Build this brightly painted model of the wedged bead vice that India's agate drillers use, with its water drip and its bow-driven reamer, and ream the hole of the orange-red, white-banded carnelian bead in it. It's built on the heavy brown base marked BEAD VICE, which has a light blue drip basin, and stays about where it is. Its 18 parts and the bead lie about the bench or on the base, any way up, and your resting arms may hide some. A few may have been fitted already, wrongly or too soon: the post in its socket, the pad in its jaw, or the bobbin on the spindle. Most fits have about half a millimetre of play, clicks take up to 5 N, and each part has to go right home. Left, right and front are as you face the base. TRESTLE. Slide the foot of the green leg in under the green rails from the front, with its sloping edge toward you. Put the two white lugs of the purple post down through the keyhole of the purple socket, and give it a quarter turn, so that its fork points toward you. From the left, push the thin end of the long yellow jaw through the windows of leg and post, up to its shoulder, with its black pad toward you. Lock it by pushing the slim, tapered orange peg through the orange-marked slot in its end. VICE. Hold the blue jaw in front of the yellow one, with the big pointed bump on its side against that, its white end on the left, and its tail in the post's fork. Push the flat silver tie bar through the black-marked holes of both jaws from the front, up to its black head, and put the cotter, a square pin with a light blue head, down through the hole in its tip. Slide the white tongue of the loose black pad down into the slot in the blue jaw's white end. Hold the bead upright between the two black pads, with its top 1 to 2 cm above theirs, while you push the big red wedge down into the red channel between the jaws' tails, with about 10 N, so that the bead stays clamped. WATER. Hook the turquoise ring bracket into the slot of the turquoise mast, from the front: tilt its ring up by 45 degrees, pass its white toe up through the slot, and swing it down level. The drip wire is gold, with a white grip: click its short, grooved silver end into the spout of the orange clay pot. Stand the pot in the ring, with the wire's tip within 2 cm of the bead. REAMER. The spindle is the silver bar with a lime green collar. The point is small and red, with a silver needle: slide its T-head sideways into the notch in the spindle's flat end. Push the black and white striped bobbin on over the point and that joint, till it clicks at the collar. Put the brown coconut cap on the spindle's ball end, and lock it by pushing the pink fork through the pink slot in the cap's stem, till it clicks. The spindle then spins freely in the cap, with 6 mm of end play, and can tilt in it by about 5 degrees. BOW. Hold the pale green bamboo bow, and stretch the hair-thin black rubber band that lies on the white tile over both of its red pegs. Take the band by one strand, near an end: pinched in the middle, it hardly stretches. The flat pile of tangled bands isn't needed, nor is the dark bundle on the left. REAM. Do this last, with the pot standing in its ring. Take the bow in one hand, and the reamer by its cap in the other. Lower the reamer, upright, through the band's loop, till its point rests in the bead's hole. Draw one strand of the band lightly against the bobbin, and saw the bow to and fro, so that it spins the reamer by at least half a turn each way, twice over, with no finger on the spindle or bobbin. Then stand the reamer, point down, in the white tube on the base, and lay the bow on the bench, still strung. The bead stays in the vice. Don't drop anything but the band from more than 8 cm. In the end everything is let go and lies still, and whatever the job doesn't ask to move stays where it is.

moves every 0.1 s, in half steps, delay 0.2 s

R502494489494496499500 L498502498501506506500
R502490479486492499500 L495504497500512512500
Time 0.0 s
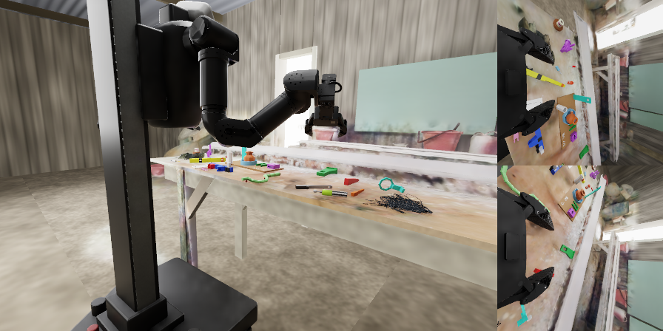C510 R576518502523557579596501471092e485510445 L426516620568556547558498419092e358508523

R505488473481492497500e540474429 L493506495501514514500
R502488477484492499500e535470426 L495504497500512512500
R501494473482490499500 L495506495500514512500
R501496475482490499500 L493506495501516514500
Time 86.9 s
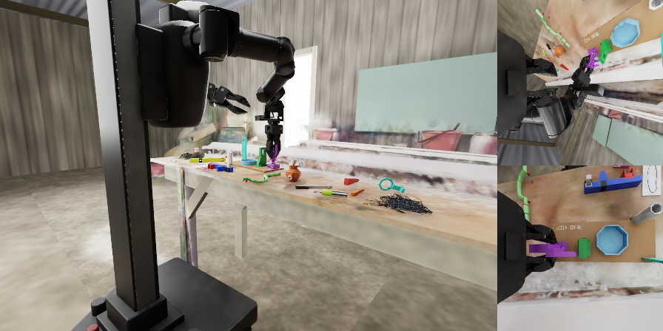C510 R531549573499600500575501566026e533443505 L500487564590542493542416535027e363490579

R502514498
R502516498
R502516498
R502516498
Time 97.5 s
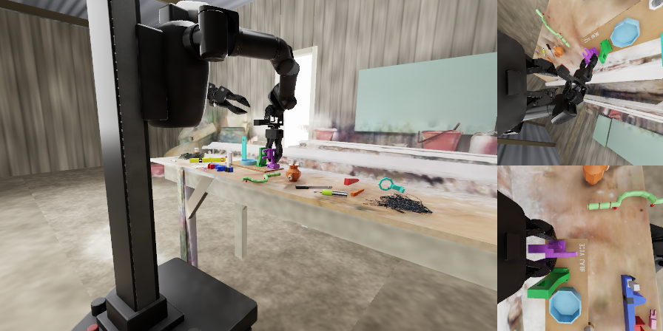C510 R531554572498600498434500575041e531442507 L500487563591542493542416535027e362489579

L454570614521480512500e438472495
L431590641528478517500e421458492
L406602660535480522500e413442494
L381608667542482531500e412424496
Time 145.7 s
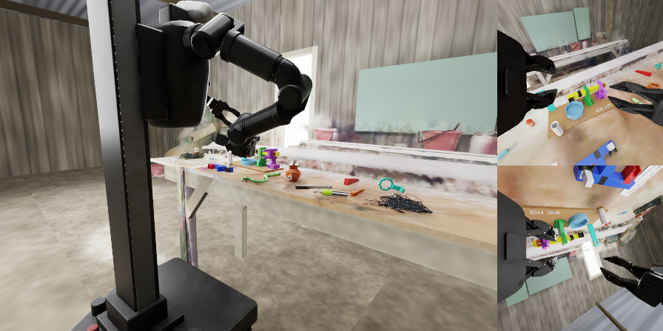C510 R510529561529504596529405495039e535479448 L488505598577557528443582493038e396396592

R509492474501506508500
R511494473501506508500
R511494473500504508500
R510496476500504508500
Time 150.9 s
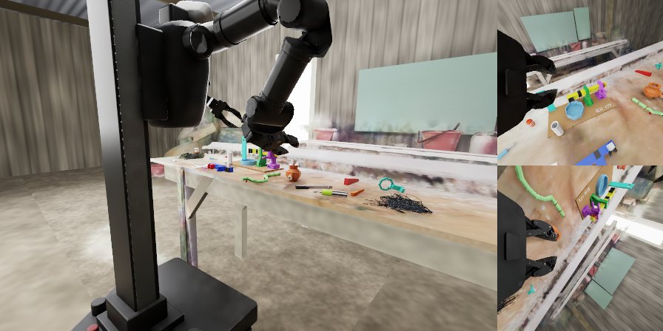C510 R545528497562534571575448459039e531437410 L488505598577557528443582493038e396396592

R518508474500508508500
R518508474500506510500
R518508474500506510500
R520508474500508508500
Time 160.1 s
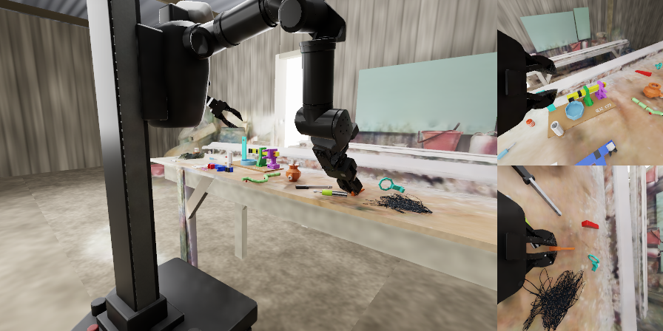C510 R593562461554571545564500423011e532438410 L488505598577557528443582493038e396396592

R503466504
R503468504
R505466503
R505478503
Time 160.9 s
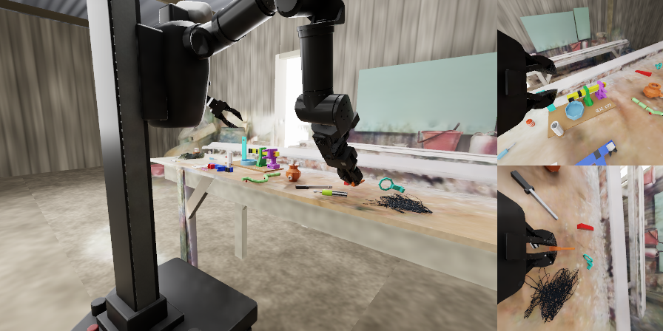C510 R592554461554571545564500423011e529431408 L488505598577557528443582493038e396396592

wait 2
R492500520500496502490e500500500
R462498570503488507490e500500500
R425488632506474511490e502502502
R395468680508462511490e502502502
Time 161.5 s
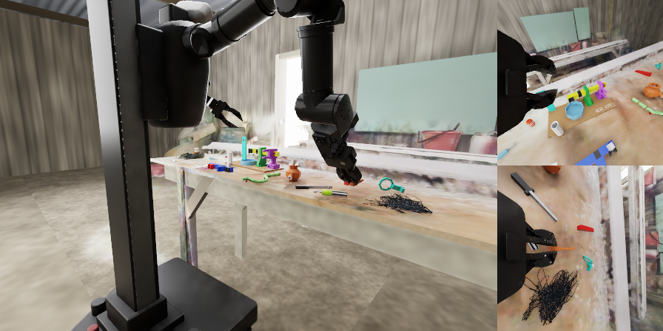C510 R591554464552572546566501425011e529431408 L488505598577557528443582493038e396396592

R378444696507454507490e503504504
R371420691506448499490e503502504
R380408663504450489490e503502504
R400410627503454483490e502502502
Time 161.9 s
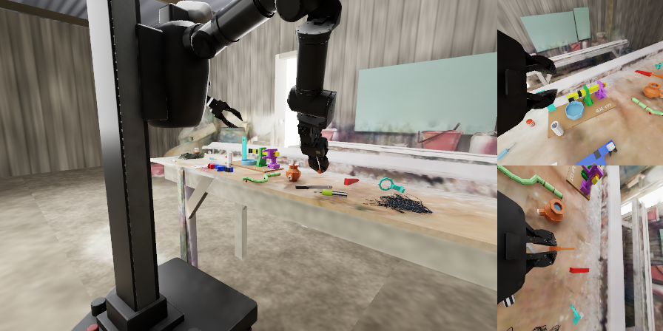C510 R568547497532573560584507447011e530431408 L488505598577557528443582493038e396396592

R425426589503464481490e502502502
R459450552501478486490e500500502
R482478522501492496490e500500500
R497494505
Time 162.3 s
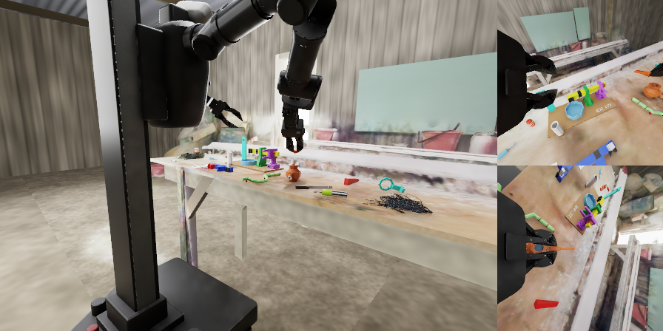C510 R550532520521570568596497474011e530431408 L488505598577557528443582493038e396396592

hold
hold
hold
hold
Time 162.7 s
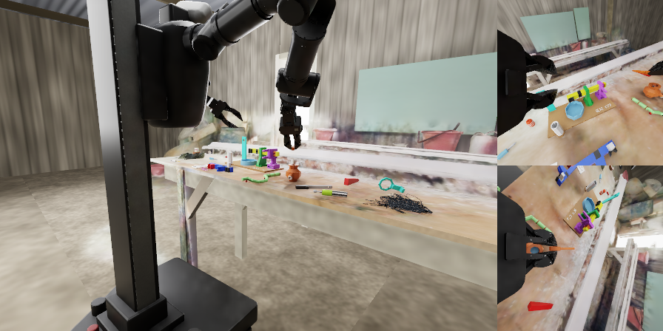C510 R548530522520570569597496475011e530432409 L488505598577557528443582493038e396396592

R493504507500498498490e505506505
R481510528499490494490e515522517
R458516559500482488490e531544537
R444512590504476479490e541562555
R424504616509472472490e544578573
R411488633516470468490e541586588
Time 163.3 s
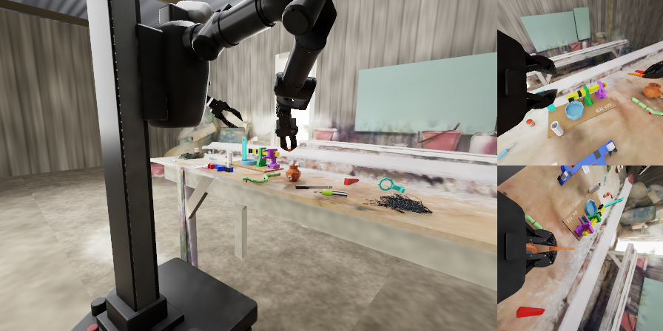C510 R544532530520568570598488484011e534438414 L488505598577557528443582493038e396396592

R399466645522470467490e533590598
R397444643528476466490e522588606
R394422638535480469490e510582606
R396412619536484475490e500570600
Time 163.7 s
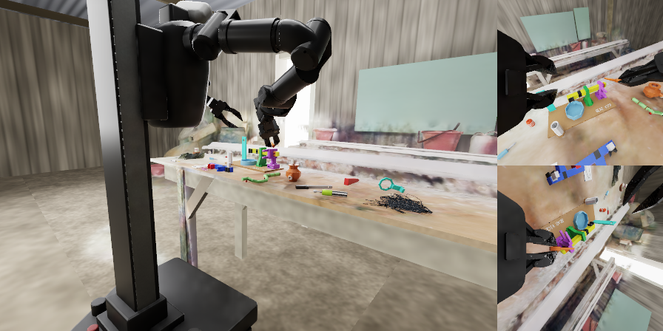C510 R527528557521553582593464499011e541454432 L488505598577557528443582493038e396396592

R410410594533488480490e494556587
R429422568528492485490e490540567
R457450541517496493490e492524542
R483482515506498497490e497510517
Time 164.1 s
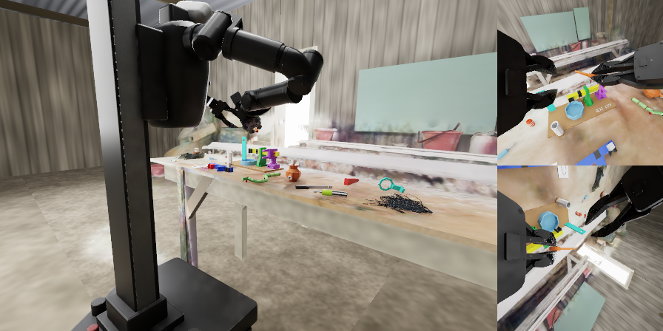C510 R508511579520528594585448497011e542468450 L488505598577557528443582493038e396396592

R499496504
hold
hold
hold
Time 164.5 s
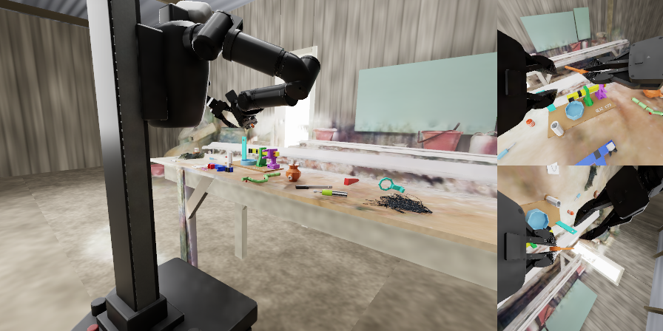C510 R504506582520523595584446496011e541470454 L488505598577557528443582493038e395395591

L508486490496510511490
L517472483490520522490
L525454493490522524492
L524454496490522524500
L525454493490522524500
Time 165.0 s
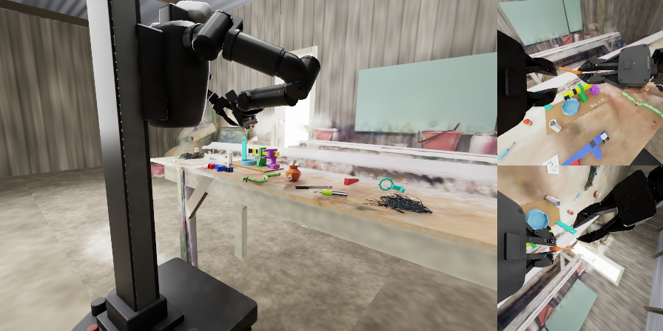C510 R504506583520522595584445496011e541470454 L489503594572567517433574494030e393390588

L527456493490522524500
L530472496495516515500
L527490501499508504500
L515508495497506505500
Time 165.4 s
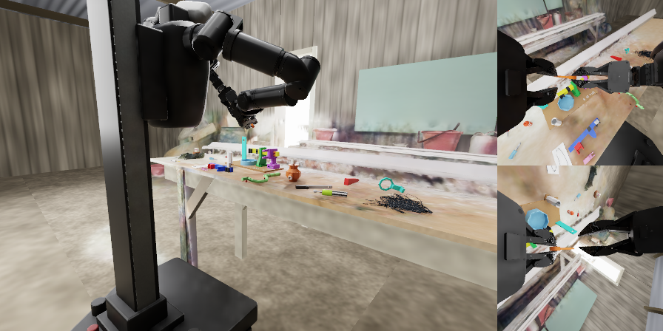C510 R504506583520522595584445496011e541470454 L493496591559580500420559500028e391385584

L511508494497504505500
L512504498499504504500
L511506494
L513506495498504502500
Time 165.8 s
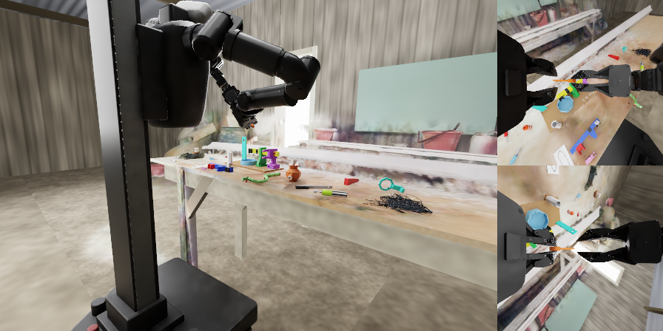C510 R504506583520523595584445496011e541470454 L496496591556582497418557503028e394386584

L509506494499504504500
L506502499
L504500497
hold
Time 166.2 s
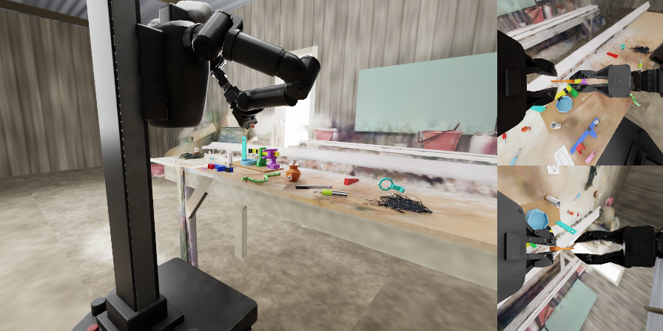C510 R504506583520523595584445496011e541470454 L498497590554584495416555504028e397387585

hold
L507508497
L512518498498500498500
L514522499
L511520502
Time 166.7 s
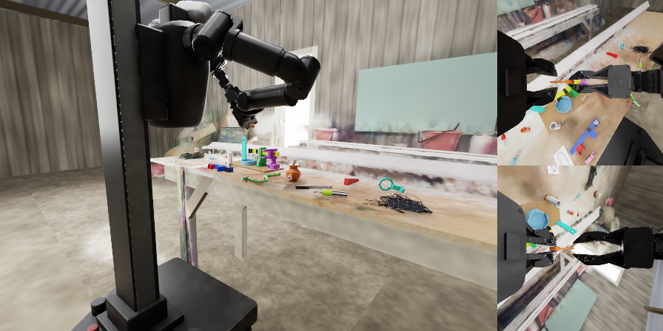C510 R504506583520523595584445496011e541470454 L499498589554584494416555504028e398388585

L510514500
L506508501
L506506501e498512511
L508506500e498516513
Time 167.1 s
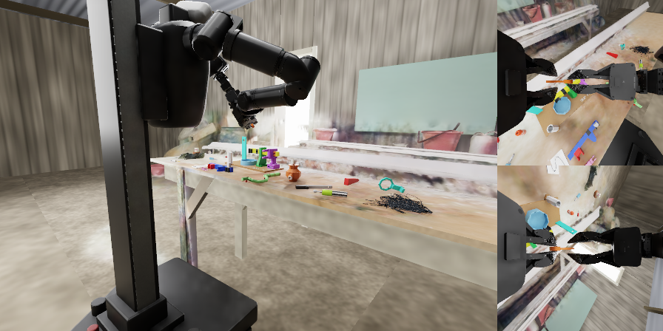C510 R504506583520523595584445496011e541470454 L501501589555584494416555504028e401390586

L508508499
L506510501
L507508503
L504504501
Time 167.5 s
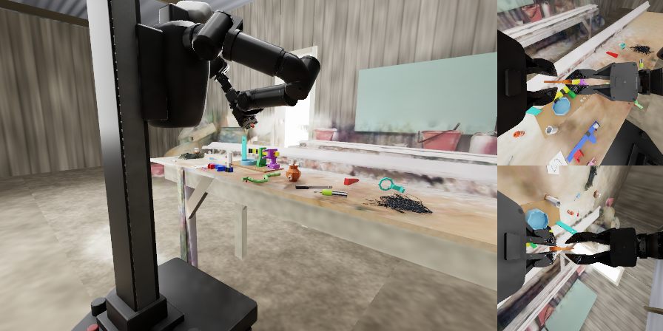C510 R504506583520523595584445496011e541470454 L502503589555584494417555504028e401392588

hold
hold
hold
L500500502500500500472
L500500502500500500472
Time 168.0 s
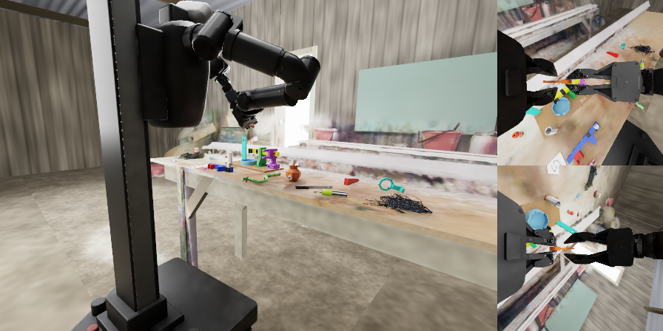C510 R504506583520523595584445496011e541470454 L503504589555584494417555504028e402393588

L500500500500500500481
hold
hold
hold
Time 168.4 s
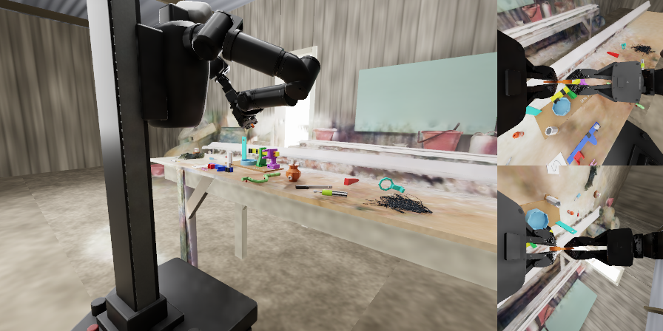C510 R504506583520522595584445496011e541470454 L503504589555583494417555504005e402393588

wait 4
R500500500500500500517
R500500500500500500517
R500500500500500500515
R500500500500500500507
hold
hold
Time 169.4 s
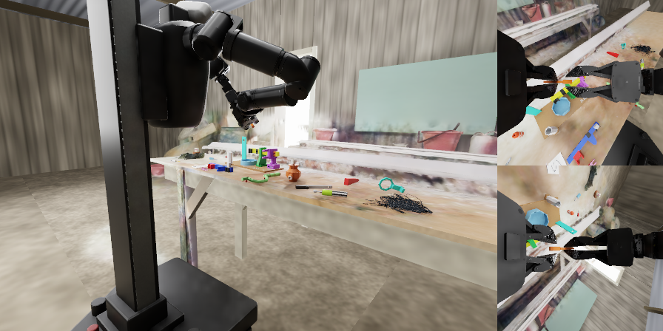C510 R504506583520522595584445496026e541470454 L503504589555584494417555504005e402393588

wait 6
R498498500512492500500
R498498500524484500500
R507518493524484498500
R507520493522484498500
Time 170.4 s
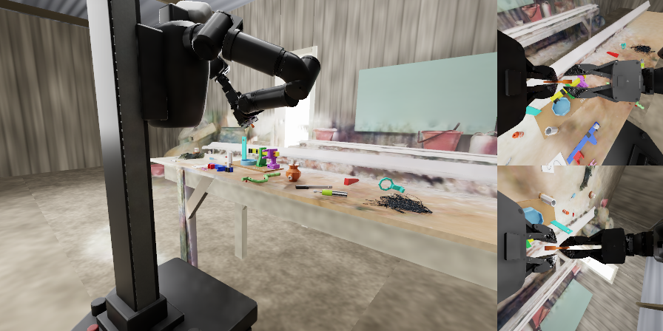C510 R503504584515514598584446495028e541470452 L503504589555584494417555504005e402393588

R507518493522484498500
R509516494524484498500
R506516497524484498500
R506516499524484498500
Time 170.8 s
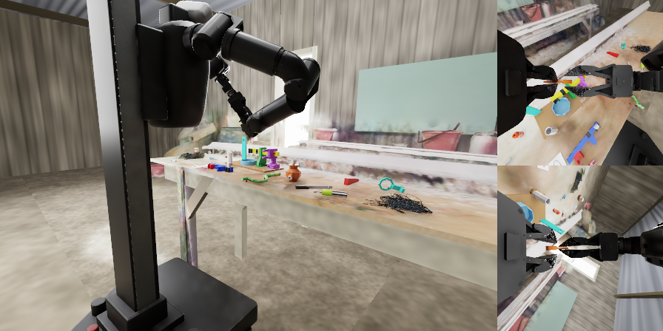C510 R503504583502494600584446495028e539472449 L503504589555584494417555504005e402393588

R506512499526482497500
R506512501526484497500
R509512502526484497500
R507508503526484497500
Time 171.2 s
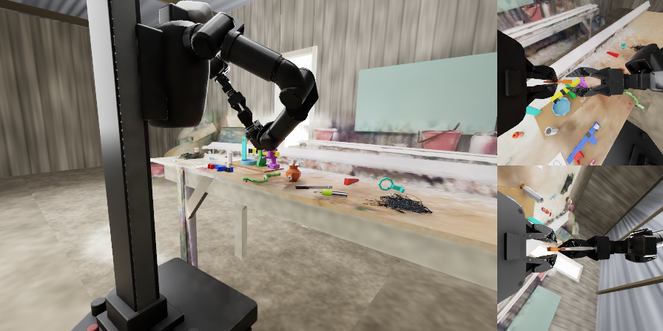C510 R503505582488474596584446496028e536478454 L503504589555584494417555504005e402393588

R511508504514492497500
R509508504
hold
hold
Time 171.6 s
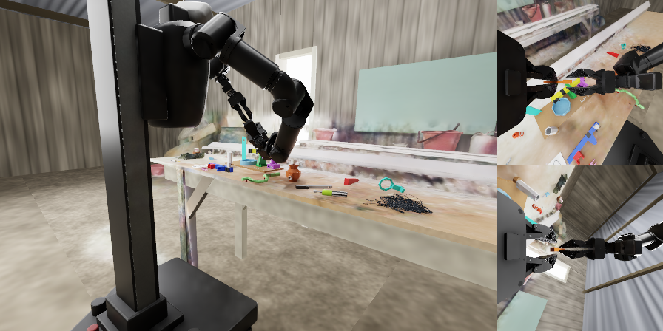C510 R504506582479462590584446497028e532484463 L503504589555584494417555504005e402393588

hold
R500498500500500500472
R500498500500500500472
R500498500500502500481
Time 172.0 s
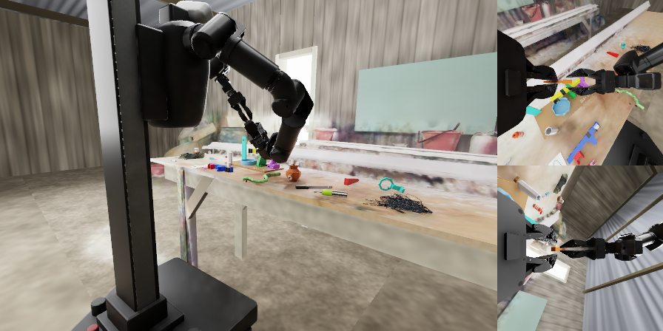C510 R504506582479462590584446497024e532484463 L503504589555584494417555504005e402393588

R500500500500500500490
R500500500500500500490
R500500500500500500490
hold
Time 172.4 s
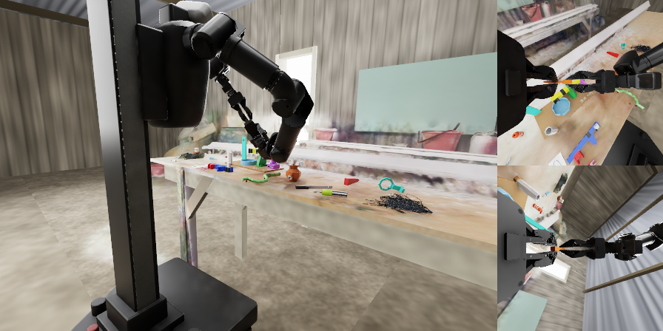C510 R504506582479462590584446496011e532484463 L503504589555584494416555504005e402393588

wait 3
L500500500500500500522
L500500500500500500522
L500500500500500500518
L500500500500500500507
hold
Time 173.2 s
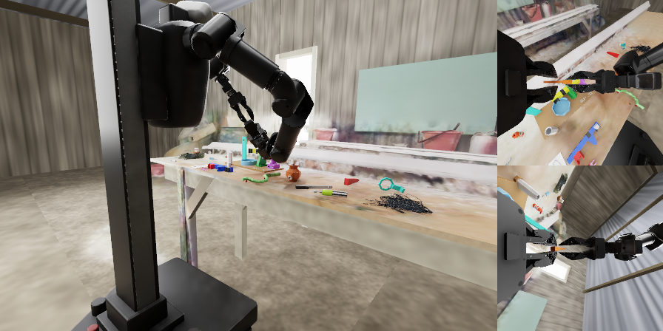C510 R504506582479462590584446496011e532484463 L503504589555583494417555504022e402393588

hold
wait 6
L476462504
L452424507
L467442508
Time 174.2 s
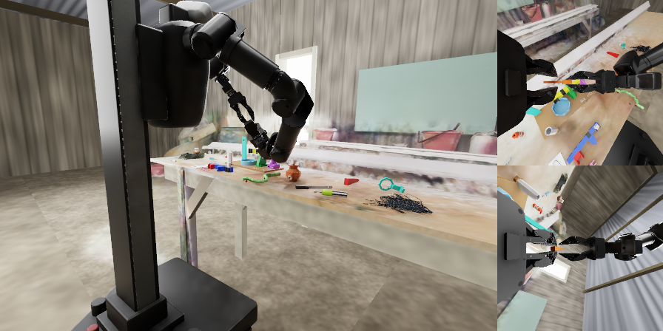C510 R504506582479462590584446496011e532484463 L502503589554584494416555504026e401392588

L489480504
L494504499
hold
hold
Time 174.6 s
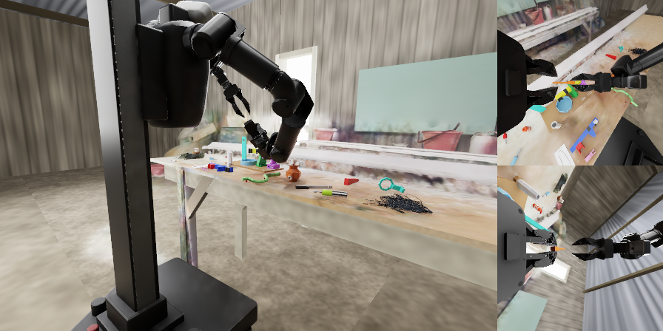C510 R504506582479462590584446496011e532484463 L497494590555583494417555504026e393388586

R496504489498504498490
R494508479495506497490
R491508471495506497490
R491510471495508495490
R490510469495508495490
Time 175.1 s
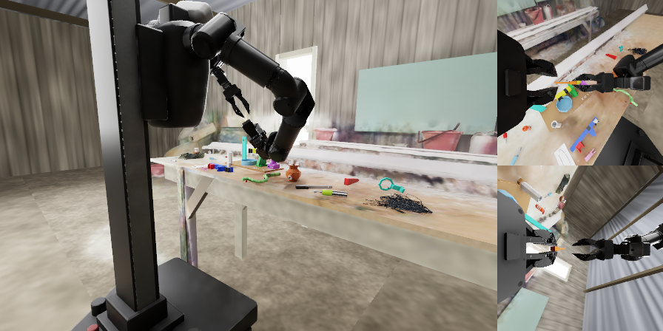C510 R504507580482464591583444495011e533483459 L497494590555583494417555504026e393388586

R490510469495506497490
R491510471495506497490
R492508481
R494508481497506496490
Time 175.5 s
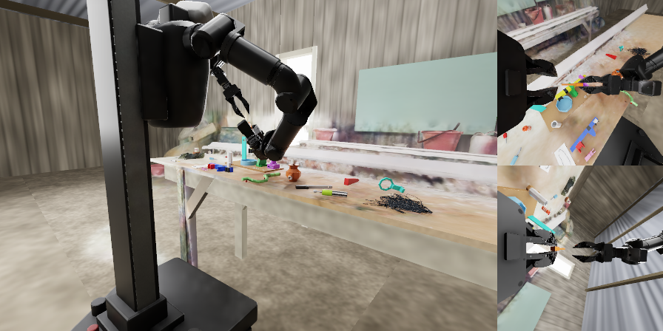C510 R502509575486467593580441492011e534481452 L497494590555583494417555504026e393388586

R496512478495508493490
R493514471493508493490
R494514471495510495490
R493516471495510495490
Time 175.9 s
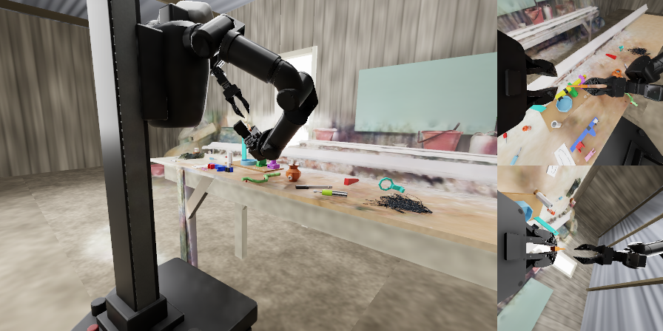C510 R501511571489471595577437489011e535480448 L497494590555583494417555504026e393388586

R494514477495508495490
R496512476493508495490
R497514474493510493490
R495516472493510493490
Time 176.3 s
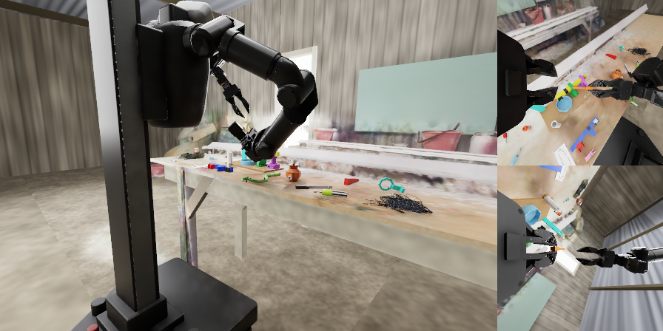C510 R501513566495475597573433486011e535478443 L497494590555583494417555504026e393388586

R493518473493510493490
R493514475495510495490
R496512478495508495490 L512502498
R497512484495508495490 L524506498502502502500
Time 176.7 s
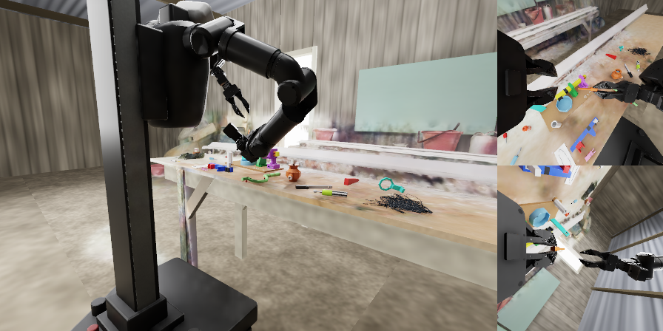C510 R501516561501479598568428484011e534477438 L497494590555583494417555504026e393388586

R499510486495508497490 L530510496504502501500
R495510485495506497490 L532510496504502501500
R497510484495506495490 L531508494504502501500
R497510484495506495490 L532508496504500501500
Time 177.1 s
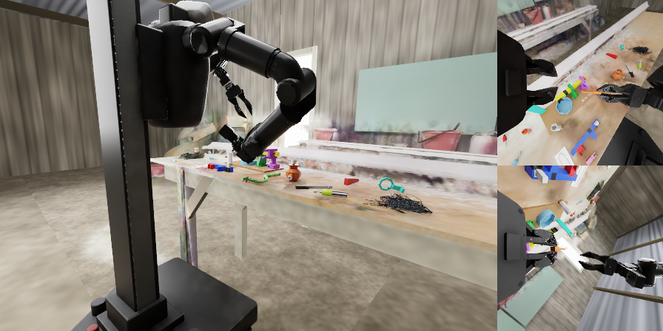C510 R501519558507482598564426482011e534477436 L501496590554584495416554505026e397388586

R497510484495508497490 L529510494504500501500
R497510486495506497490 L526508495504502501500
R496508489495506497490 L526508495504502501500e518518509
R500508490495506497490 L528508497504502501500e518520511
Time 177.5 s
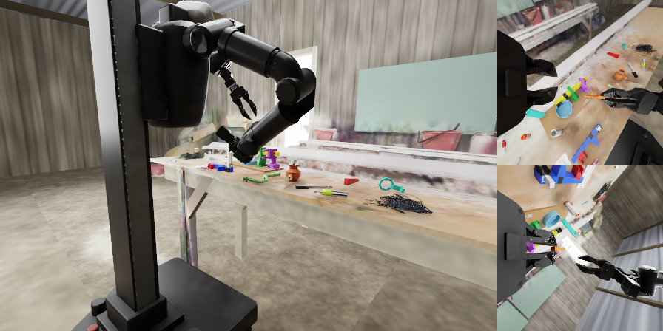C510 R501520555511485598561423482011e533477435 L506498589553585497416553508026e403390585

R498510488495506497490 L531508492504502501500
R500510488495508495490 L532508496
R498510488495508495490 L531508494504502501500e523520506
R496508489497506496490 L532508496506502501500e520524508
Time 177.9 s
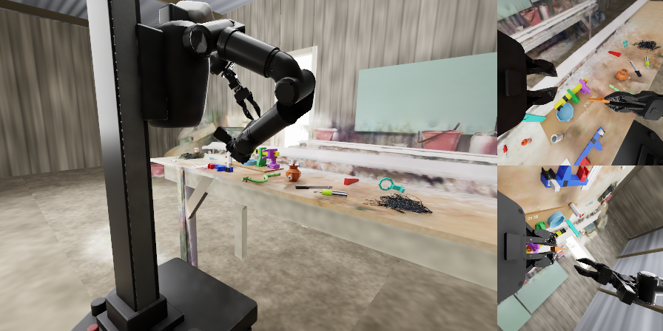C510 R501522553516488598557420481011e532477434 L511499588552585499415552510026e407392586

R496508489497506496490 L533508492504502501500
R496508491495506497490 L527506493
R497508493495506497490 L528506495504502501500
R499508492495506497490 L528508497506502501500e520524507
